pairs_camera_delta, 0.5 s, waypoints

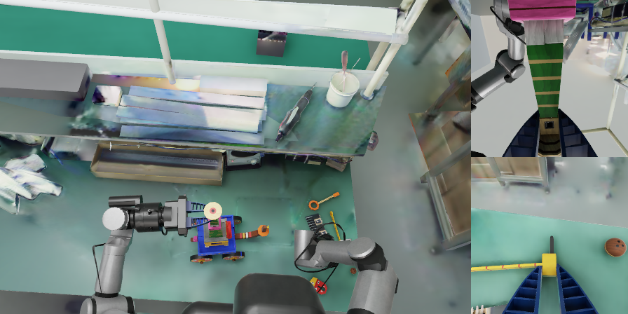R 422 380 1321, 68 22 70, 13 90 -41, 16. L -72 172 997, 100 -5 6, -7 -89 45, 20. Camera 1356, 2 -45 -89

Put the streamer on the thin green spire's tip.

R: position x=-71 y=-103 z=-99 rotation rx=+7.1 ry=-18.1 rz=+25.6 grip=-15 | L: position x=+0 y=+0 z=+0 rotation rx=+0.0 ry=-0.1 rz=+0.1 grip=-13
